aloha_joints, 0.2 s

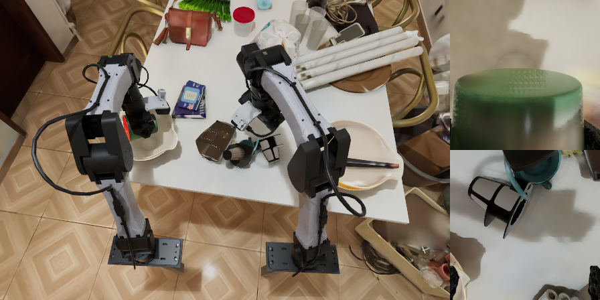R joints 24 117 118 -89 11 -110, 370 -102 188, 10 -16 -98, 74 67 -4, 93. L joints 7 116 102 -79 0 68, 367 278 116, -8 0 -100, -88 -47 7, 76. Camera -91 6 858, 46 0 -89, 4 -100 1
[0.125, 2.031, 1.773, -1.386, -0.004, 1.190, 0.81, 0.413, 2.041, 2.065, -1.562, 0.195, -1.912, 0.99]

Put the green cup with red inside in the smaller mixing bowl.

[0.132, 1.991, 1.646, -1.228, 0.007, 1.206, 0.74, 0.443, 2.083, 2.153, -1.551, 0.085, -1.996, 1.00]
